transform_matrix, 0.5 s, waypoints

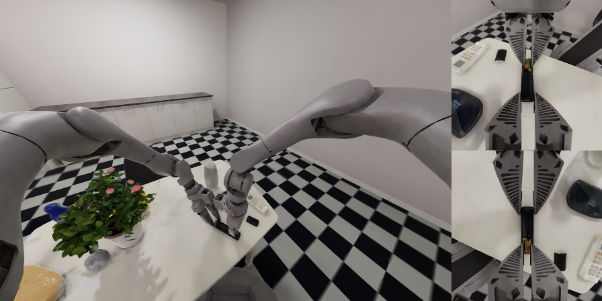R 347 -15 37, 0 0 -100, 88 -48 0, 18. L 398 76 20, -26 -47 -84, -88 48 0, 34. Base. Camera 48 24 678, 84 0 -54, 0 -100 0
right matrix: 0.479 0.878 0.001 0.347 0.878 -0.479 -0.001 -0.015 0.000 0.001 -1.000 0.037; gripper: 0.018
left matrix: -0.401 -0.880 -0.256 0.398 -0.742 0.476 -0.472 0.076 0.537 0.001 -0.844 0.020; gripper: 0.034
base: 0.000 0.000 0.000

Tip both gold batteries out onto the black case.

right matrix: 0.479 0.878 0.002 0.343 0.878 -0.479 0.004 -0.025 0.004 0.000 -1.000 0.041; gripper: 0.013
left matrix: -0.413 -0.873 -0.259 0.398 -0.738 0.487 -0.468 0.076 0.535 -0.002 -0.845 0.020; gripper: 0.024
